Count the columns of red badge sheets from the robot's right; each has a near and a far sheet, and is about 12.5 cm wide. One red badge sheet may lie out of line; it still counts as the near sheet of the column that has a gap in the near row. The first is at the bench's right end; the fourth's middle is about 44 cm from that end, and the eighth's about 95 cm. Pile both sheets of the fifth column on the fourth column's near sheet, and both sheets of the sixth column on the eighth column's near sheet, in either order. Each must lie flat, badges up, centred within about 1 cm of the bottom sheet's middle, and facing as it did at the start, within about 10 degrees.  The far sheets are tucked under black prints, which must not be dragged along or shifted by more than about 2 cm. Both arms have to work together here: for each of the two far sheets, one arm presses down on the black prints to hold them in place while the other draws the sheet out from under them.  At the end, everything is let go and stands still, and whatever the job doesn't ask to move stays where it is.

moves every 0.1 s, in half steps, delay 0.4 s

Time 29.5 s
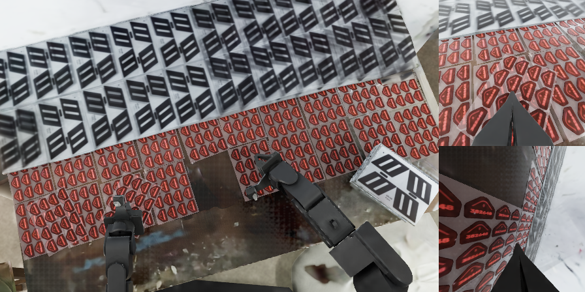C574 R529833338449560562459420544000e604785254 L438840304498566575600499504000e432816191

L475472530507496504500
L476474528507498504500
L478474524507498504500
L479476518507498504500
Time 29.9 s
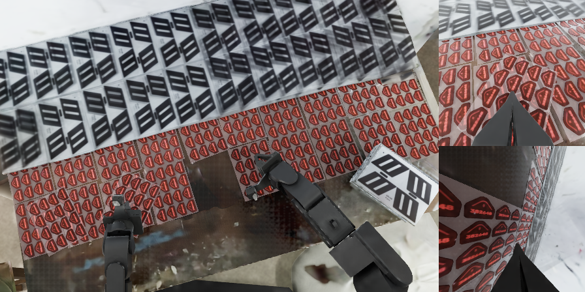C574 R529833338449560562459420544000e604785254 L437840305498566575600499504000e431815191

L481474519507498504500
L481476517505498503500
L481474519507498504500
L485478515505498503500
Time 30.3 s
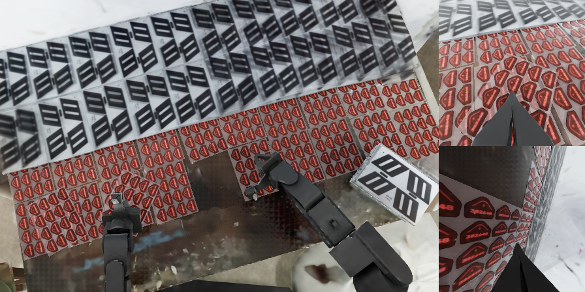C574 R529833338449560562459420544000e604785254 L437840306497566575600499505000e431816193

L493486508
L498490504
L498494504
L499496502
hold
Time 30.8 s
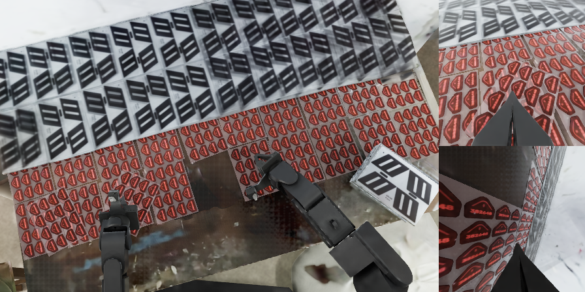C574 R529833338449560562459420544000e604785254 L435837308496565576600500505000e430816194

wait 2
R479492493
R457486488
R424474481 L493498505
R404472480500496504500 L484498512502502501500
R385470476501492507500 L480498516
R415476481501492507500 L488502509
R428488481499494506500 L492508507497502496500
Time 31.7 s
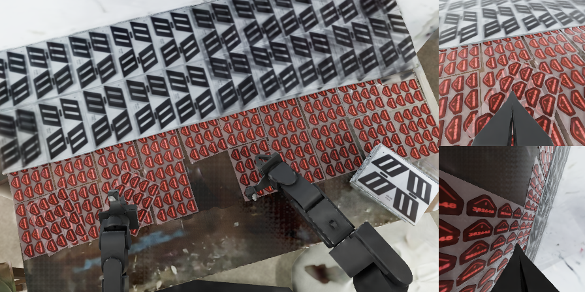C574 R529833337454562564458422545000e603785254 L434837308495565576600501506000e430815194

R425500482 L490510510
R399502477499494506500 L478506515497502501500
R412502477499492506500 L485506510
R428512477496494503500 L486508508
